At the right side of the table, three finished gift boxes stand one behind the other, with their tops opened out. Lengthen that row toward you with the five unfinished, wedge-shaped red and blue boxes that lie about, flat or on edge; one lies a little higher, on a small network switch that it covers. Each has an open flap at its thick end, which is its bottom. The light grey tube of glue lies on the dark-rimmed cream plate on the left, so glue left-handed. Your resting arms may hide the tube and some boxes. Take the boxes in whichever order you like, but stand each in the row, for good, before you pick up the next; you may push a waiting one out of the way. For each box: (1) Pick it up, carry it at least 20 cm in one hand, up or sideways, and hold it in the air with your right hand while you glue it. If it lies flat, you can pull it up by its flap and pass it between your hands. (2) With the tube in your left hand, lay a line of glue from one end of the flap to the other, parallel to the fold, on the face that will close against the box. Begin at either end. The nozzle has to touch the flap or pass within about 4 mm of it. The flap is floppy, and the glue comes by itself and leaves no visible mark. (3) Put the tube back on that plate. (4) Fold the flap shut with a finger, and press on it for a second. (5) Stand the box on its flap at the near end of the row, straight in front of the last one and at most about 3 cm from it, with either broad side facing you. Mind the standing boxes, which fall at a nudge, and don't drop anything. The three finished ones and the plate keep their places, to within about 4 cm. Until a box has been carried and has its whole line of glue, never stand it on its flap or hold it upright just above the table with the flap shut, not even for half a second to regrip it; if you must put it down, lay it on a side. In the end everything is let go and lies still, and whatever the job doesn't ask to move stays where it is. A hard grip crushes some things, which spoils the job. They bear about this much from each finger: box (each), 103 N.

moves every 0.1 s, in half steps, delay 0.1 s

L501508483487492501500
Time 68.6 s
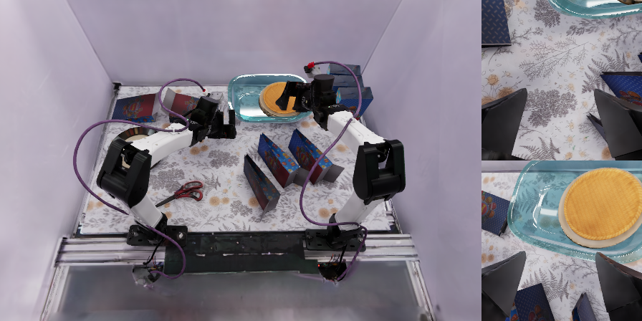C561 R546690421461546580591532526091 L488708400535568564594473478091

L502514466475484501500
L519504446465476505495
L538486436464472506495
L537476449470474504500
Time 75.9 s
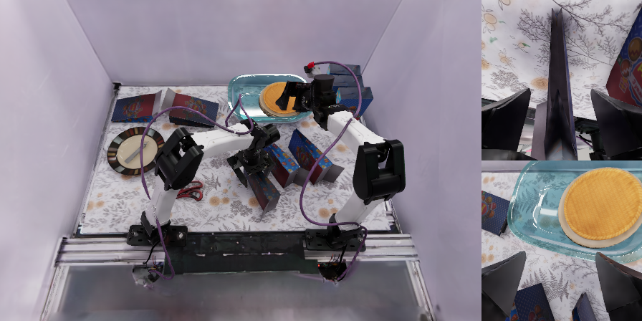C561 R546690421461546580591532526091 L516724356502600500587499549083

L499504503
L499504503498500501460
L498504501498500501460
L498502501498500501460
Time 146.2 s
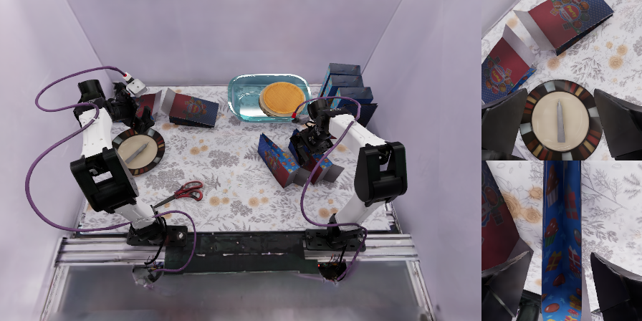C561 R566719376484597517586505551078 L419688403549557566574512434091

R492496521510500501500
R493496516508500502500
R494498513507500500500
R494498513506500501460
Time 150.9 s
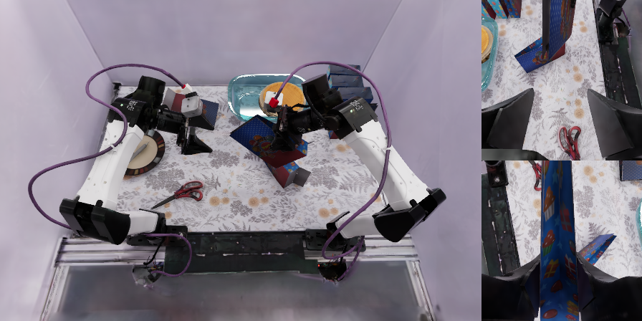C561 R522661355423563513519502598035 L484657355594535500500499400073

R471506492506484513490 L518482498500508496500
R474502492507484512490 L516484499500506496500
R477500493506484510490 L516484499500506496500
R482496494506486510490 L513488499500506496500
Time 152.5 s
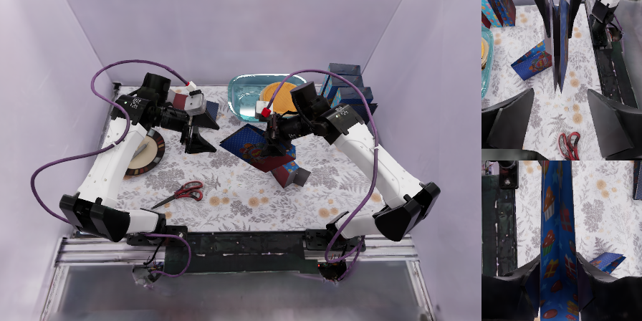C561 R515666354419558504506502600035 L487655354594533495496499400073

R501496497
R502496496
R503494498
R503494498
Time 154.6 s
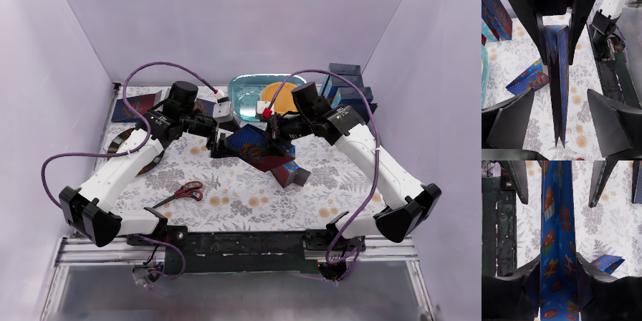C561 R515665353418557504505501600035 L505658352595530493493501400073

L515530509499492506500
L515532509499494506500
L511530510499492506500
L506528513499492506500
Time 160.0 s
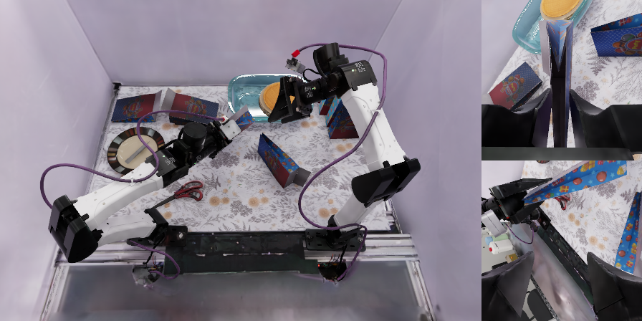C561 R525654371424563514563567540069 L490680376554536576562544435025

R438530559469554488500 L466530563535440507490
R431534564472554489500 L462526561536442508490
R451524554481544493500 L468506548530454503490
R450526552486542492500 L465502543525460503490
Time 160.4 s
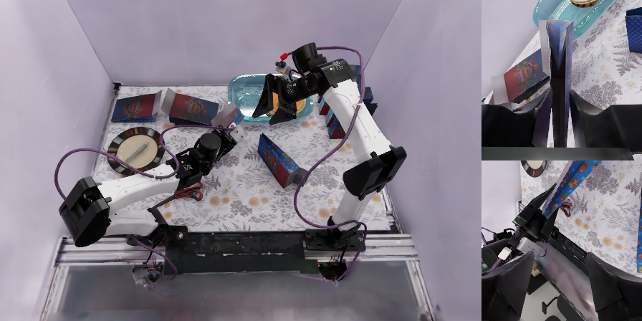C561 R515660377430570516572568515069 L487690383533532589570555455025

R449524550489540493500 L465500538523462502490
R444522551491538494500 L465508535521466504490
R442526543492532495500 L466516525515470505490
R452526541492530495500 L469508514512476504490
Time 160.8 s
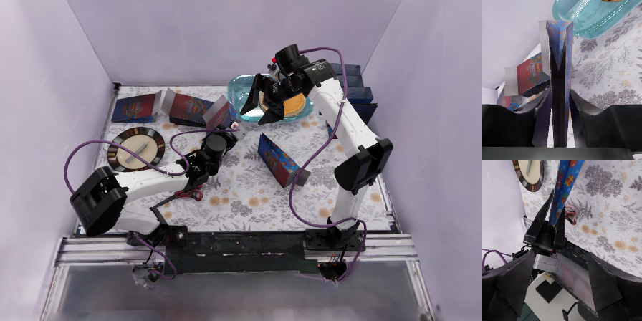C561 R506665381436575518575566496069 L483693388518525595573561470024

R462518538496526498500 L476496510512482500490
R467508534501522497500 L477496509510484501490
R473506528503520498500 L479504508508486502490
R476504526503516498500 L482508504507488503490
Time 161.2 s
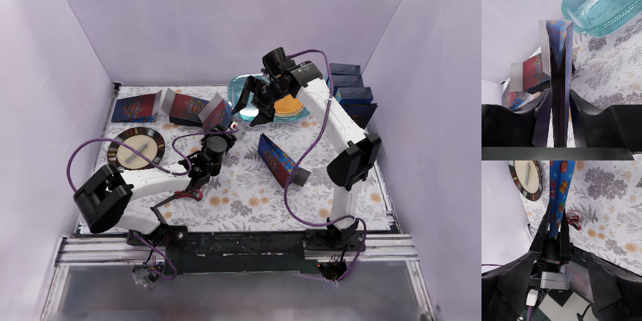C561 R501669384439577519576564486069 L482692389514522597575561476024

R483502522504514500500 L483510503504490502490
R484504524504512500500 L485506502504490502490
R483506522504512500500 L486506504504492502490
R480508522503512498500 L488504503504492502490
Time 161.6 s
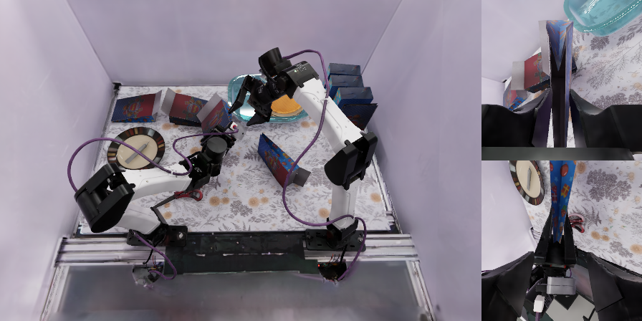C561 R500669385440577520575564483069 L481693389512522597575562477024

R480508522503512498500 L488506503504492502490
R485504521505510497500 L489506502503494501490
R490498518506508499500 L492504502
R494494518509508499500 L497500502
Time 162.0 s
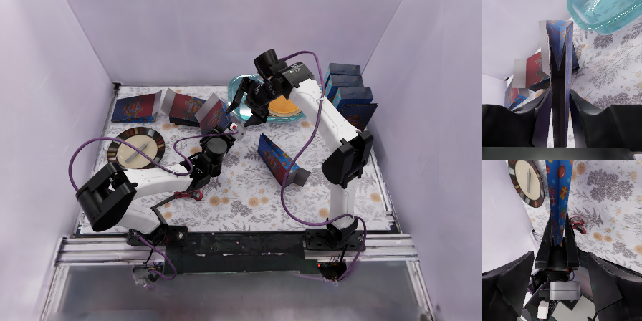C561 R497671386441578520575563479069 L480694389510521597575563479024

R497496514507506500500 L500496500
R497496514507506500500 L500498500
R497498514508506498500
R497498511506506499500
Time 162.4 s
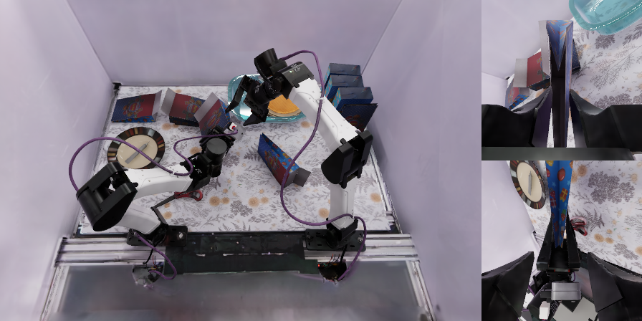C561 R497671387441578522575563479069 L480693390509520598576563480024

R497498507504504500500
R499498503
hold
hold
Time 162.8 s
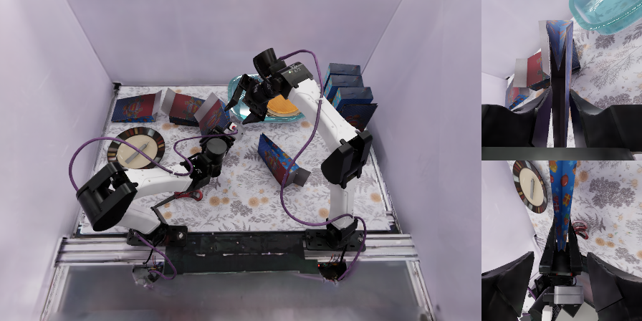C561 R496670388441577525574564479069 L480693390509520598576563480024

R504502495
R504502495
R504498495
R502496496
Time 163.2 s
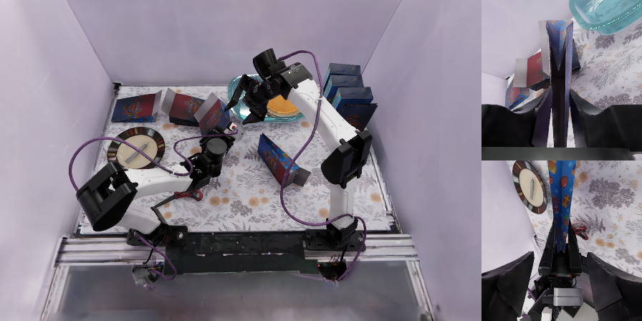C561 R497671388441577524575563479069 L480693390509520598576563480024

R502496496
R502496496
R503496498
R503496498
R503494498
R503494498
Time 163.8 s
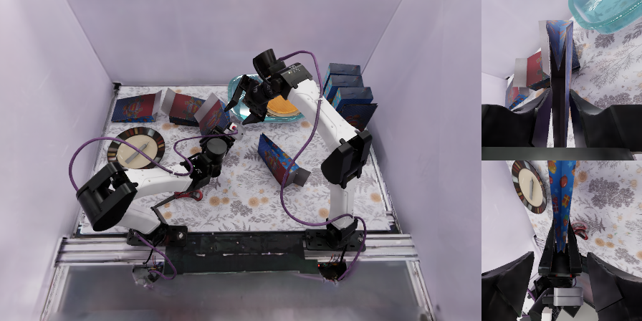C561 R497671388441577524575563479069 L480693390509520597575563480024

R503496498
hold
hold
hold
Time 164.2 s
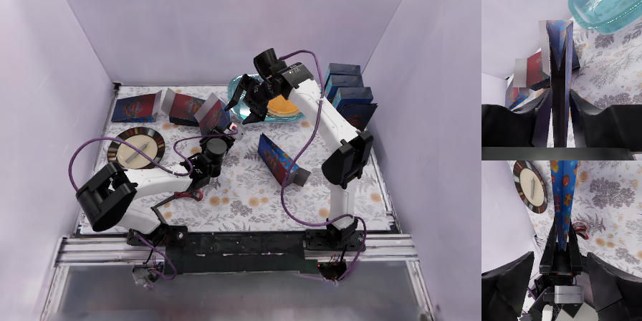C561 R497670388441577525574564479069 L480693389509520597575563480024

R500504500
R500504500
R488514507500502500500
R476524515503504501500
R461546521
R449554524
R451546523
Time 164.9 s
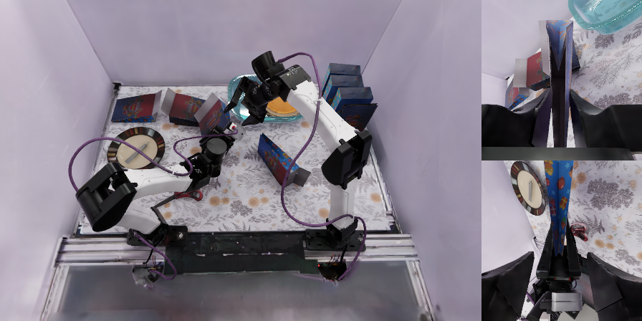C561 R496674388442578525575563478069 L480693389509520597575563480024

R453546527
R457552529501500502500
R460560530
R462564526
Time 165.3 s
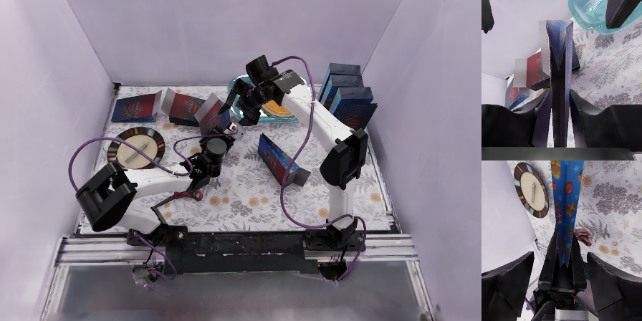C561 R491677390441576526574565479069 L480693389509520597575563480024

R466556521
R468546517
R470542516
R472544515497500499500
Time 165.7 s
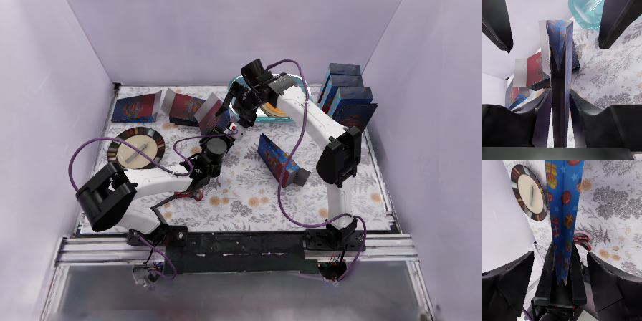C561 R488680391441576526574564479069 L480693389509520597575563480024

R472548515
R472552515
R475544513
R479536511
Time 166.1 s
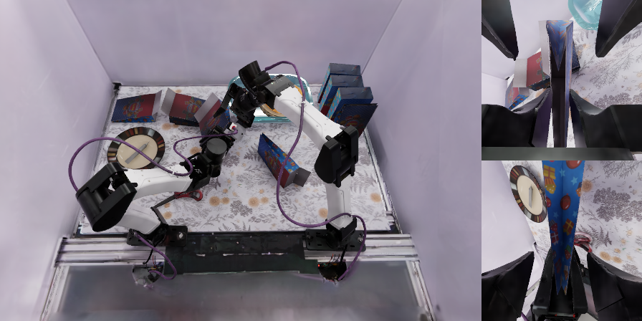C561 R487683391441577526574564478069 L480693389509520597575563480024

R481532512
R483532510
R483532510499498498460
R483532510499498498460
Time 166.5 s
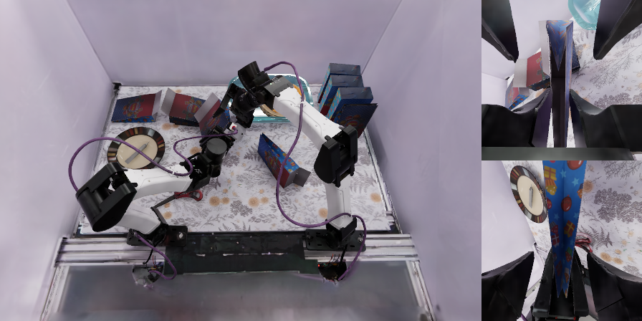C561 R486683391441576526574564478058 L480693389509520597575563480024

R486530508496498498460
R490520506499498498469
R495504503500500500474
R499498503502500499476 L504496502
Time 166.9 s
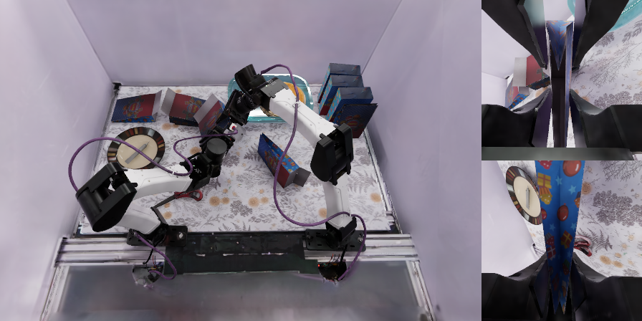C561 R485687392441577524574563478025 L479694389509521597575563479024

R499498503502500499476 L504494502
R499498503502500499476 L503494501
L503494501
L504496502
L504496502
L504496502
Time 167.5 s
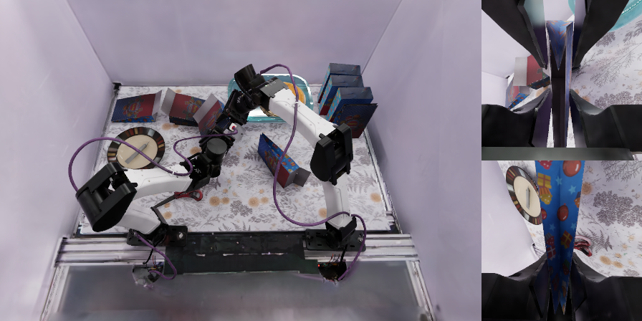C561 R484687392441577524574563478025 L479694389508521597575563480024

L506496501
L503498501
L503498501
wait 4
L503498501500500500530
L503498501500500500530
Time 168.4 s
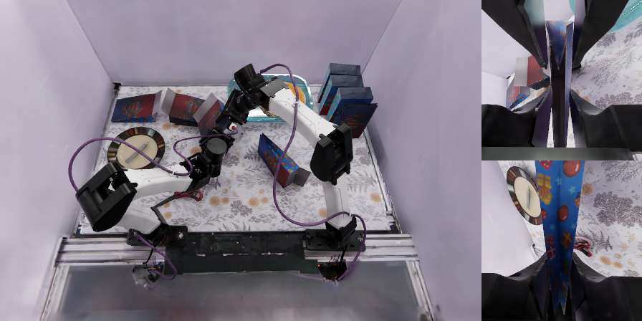C561 R484687392441577525574563478025 L479693390508520598575563480025

L503498501500500500528
R498494497 L496508498
R499488494 L493516497495498508500
R499488494 L493518497494498509500
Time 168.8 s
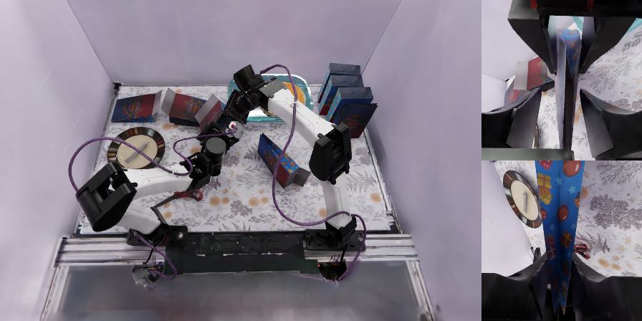C561 R485689393443578525575562478025 L480691390510517598577561482054

R499488494 L493518497494498509500
R500488496 L482518474492494510500
R500488496 L471518452490490511500
R500488496 L471508426492492510500
R500490496 L471498407496494505500
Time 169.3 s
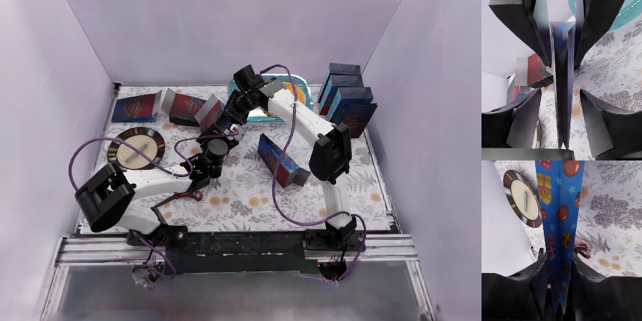C561 R485689393443578525575562478025 L480692386509521597574564480054

R501490497 L469506411496494505500
R501490497 L479506417490502506500
R502492499 L489502422486510508500
R502492499 L496498432485512507500
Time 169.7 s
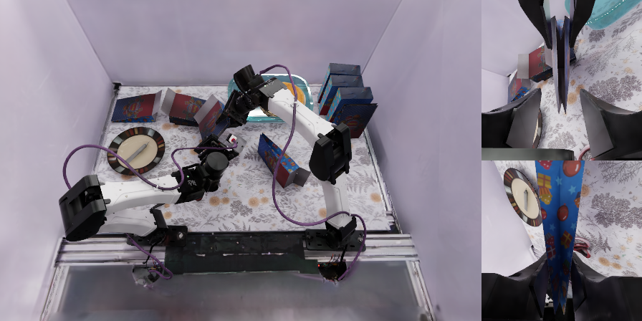C561 R484689393442578524575562478025 L481689373514522596573563475054

R502492499506492501490 L489468462480514503500
R502494496511484498490 L476444496477512500500
R502496496515478498490 L468434513471514499500
R503498498520472497490 L450456526464512503500
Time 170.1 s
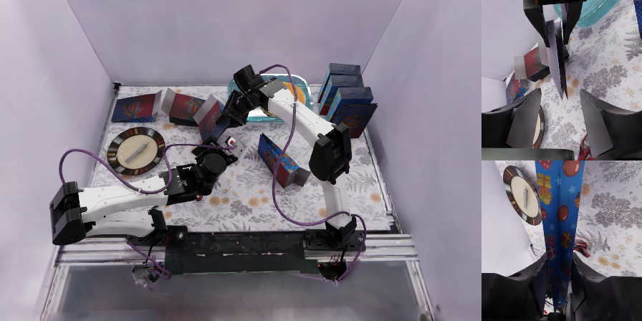C561 R484689392442578523576562482025 L480678370521528594573559466054

R502500499524466497490 L442490531459514509500
R503500501524466497490 L442518528457514515500
R501500502525464499490 L442540524455516514500
R500502504528464499490 L446548524455518511500
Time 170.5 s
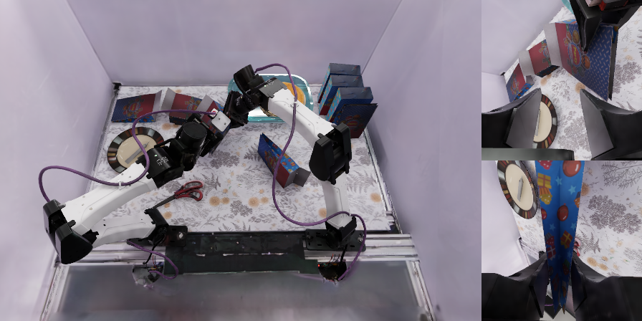C561 R485689391440577521578562496025 L470673377520541589573554459054

R499502506526464500490 L446550524457516510500
R498504508529464501490 L444550523461514505500
R498506508526464500490 L447550521463514501500
R499508510528464499490 L443550521464512499500
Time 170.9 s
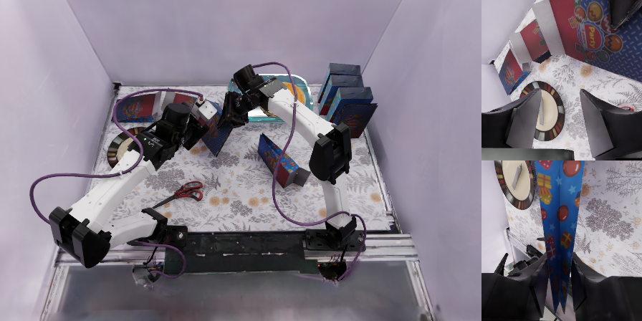C561 R485689390437575519578561514025 L458679382518558579571548448054

R499508510522472501490 L463536513473512498500
R498508513522474501490 L465536512475514494500
R498510513522472501490 L461536510478514490500
R498512513524470501490 L442542517477510489500
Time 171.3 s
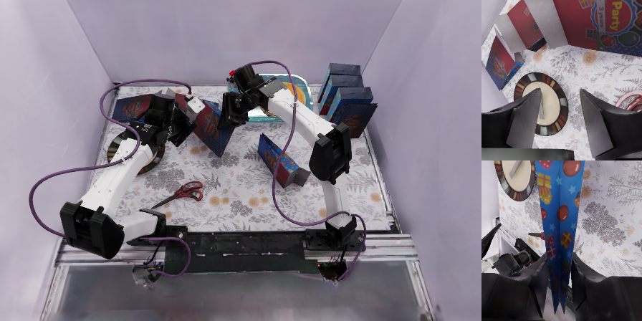C561 R485689390435574517575559530025 L449685386519569570571540442054

R499512514520474502490 L456534513480508491500
R499512514522474501490 L462536511484512489500
R501514513521472499490 L461534510486512485500
R502516515523470500490 L443540514484510482500
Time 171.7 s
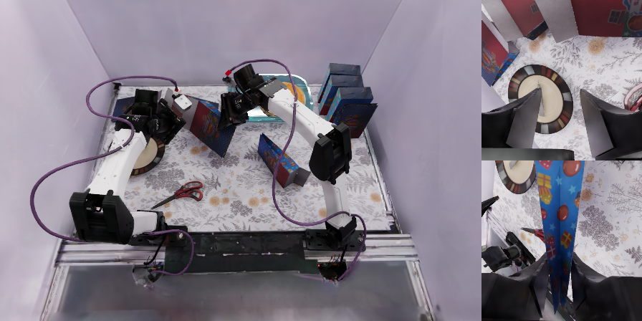C561 R485689390433572515570556544025 L440691389521575563572531438054

R501516516519476500490 L452534511486508485500
R501516516519474500490 L460534508490512480500
R501518516519474500490 L462534507494512478500
R501518516522470501490 L446538508494510475500
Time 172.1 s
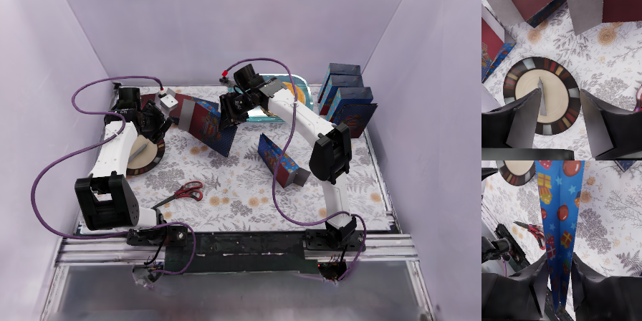C561 R485689389431571513564551558025 L428698391526578557575521437054

R499518517519476500490 L458532507495508480500
R499518517519474500490 L461532505500512477500
R499520517519472500490 L461530505503512475500
R498520515521470499490 L445536506504508472500
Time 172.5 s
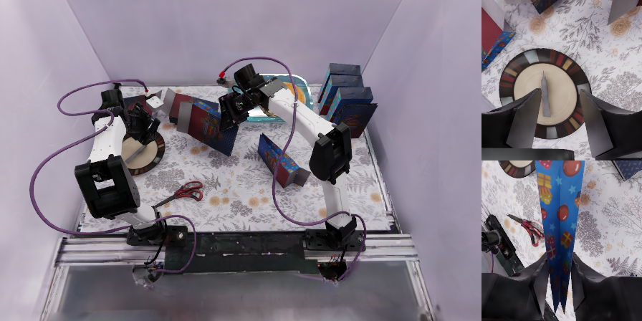C561 R485689390430570511557547567025 L419703393531578555576514437054

R498522515516474499490 L455530504504508476500
R499528514515474498490 L462534503507508477500
R501534513514474496490 L466530502510508478500
R501536513514472496490 L462532503510506478500
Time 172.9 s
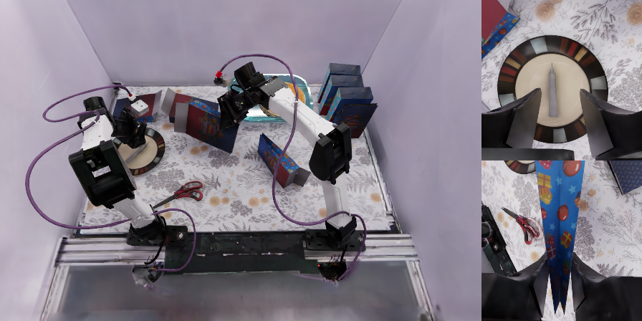C561 R485688390427568510548540578025 L409710393537575554578507438054

R502536511511474495490 L463530504511504479500
R502534511507482496490 L483514506511506484500
R504534510510480496490 L493510504512506485500
R504534510510478496490 L498510504510504486500
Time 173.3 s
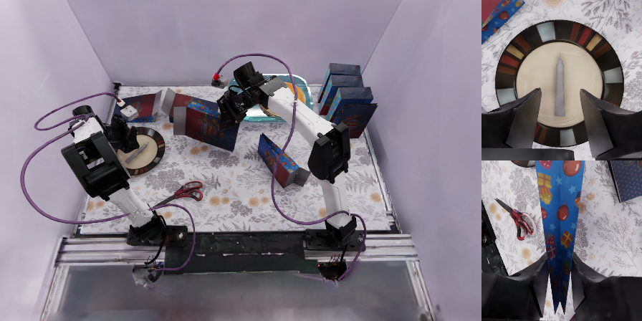C561 R485688391427568508540533585025 L402716393541572555579502438054

R504534510511476495490 L497516502509502488500
R502534508510476496490 L497520499506502487500
R502534508507482496490 L503514498504502488500
R502536508511474495490 L510508496504504488500
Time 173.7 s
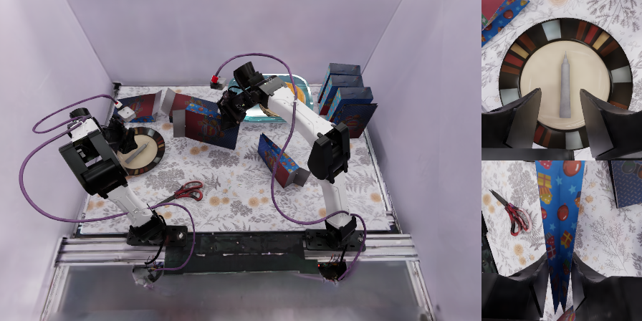C561 R485688391426568505531526592025 L399718394542571557579502438054

R502538508518466496490 L513504494504502488500
R502540508523456495490 L513502494504502488500
R502540508527452495490 L513502494503502489500
R502540508529450494490 L515502493503502489500
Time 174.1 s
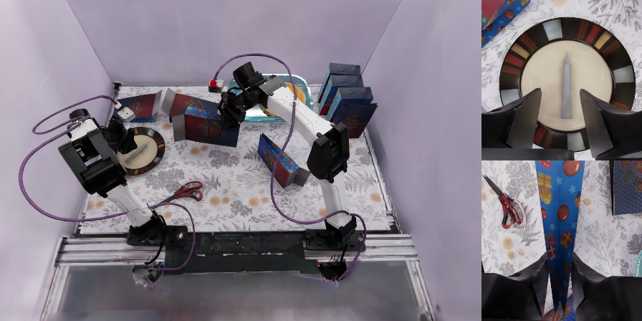C561 R486689391426568502516514598025 L399718394543570558578503438054

R506542506529450494490 L514504492501502490500
R505542504529448494490 L512506493499502491500
R505542504529448494490 L511508491499502494500
R502542503527450495490 L509508492
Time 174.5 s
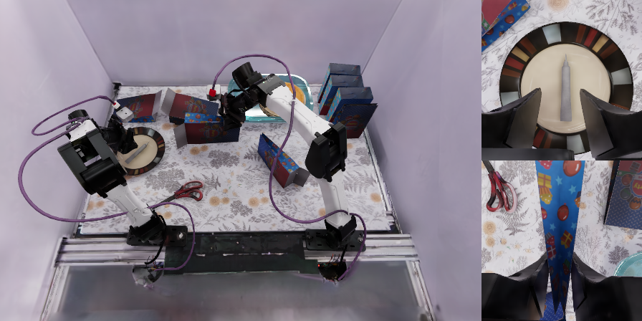C561 R486690392427569498497499600025 L400718394545567559578502437054

R502544503525454494490 L506506494
R501542502518462496490
R497538502512470497490
R497536502503478498490
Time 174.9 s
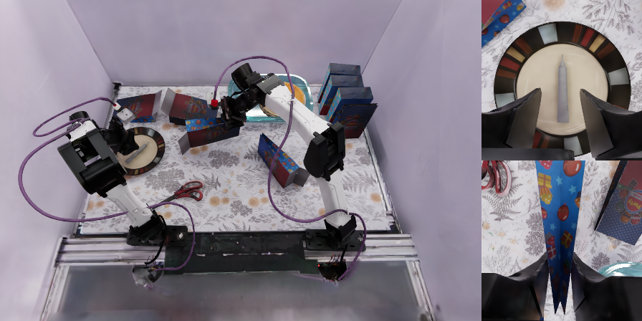C561 R487691393429570495476484596025 L401719393547567558578501437054

R496534500499486498490
R497536499493490497490
R501536497492494498490
R500536496491496496490
